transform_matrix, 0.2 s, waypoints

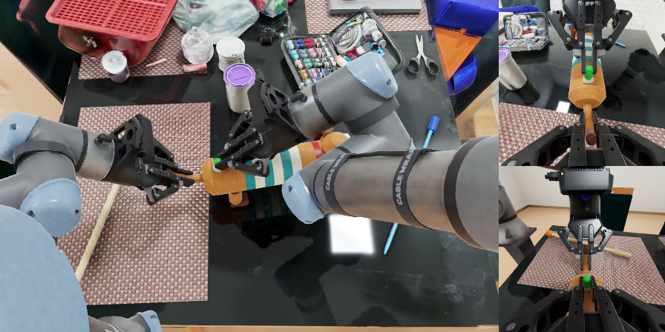R 404 63 131, -16 80 -58, 98 19 -1, 14. L 391 134 87, 14 -69 -71, -98 -19 0, 15. Camera 1 -7 854, 48 3 -88, 1 -100 -2
right matrix: -0.102 0.983 -0.156 0.404 0.574 0.186 0.798 0.063 0.813 -0.008 -0.583 0.131; gripper: 0.014
left matrix: 0.136 -0.981 0.138 0.391 -0.697 -0.193 -0.690 0.134 0.704 -0.002 -0.711 0.087; gripper: 0.015

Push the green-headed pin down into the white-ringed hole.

right matrix: -0.109 0.983 -0.147 0.404 0.585 0.183 0.790 0.063 0.804 0.000 -0.595 0.126; gripper: 0.000
left matrix: 0.131 -0.983 0.132 0.391 -0.695 -0.186 -0.695 0.134 0.707 0.000 -0.707 0.087; gripper: 0.000
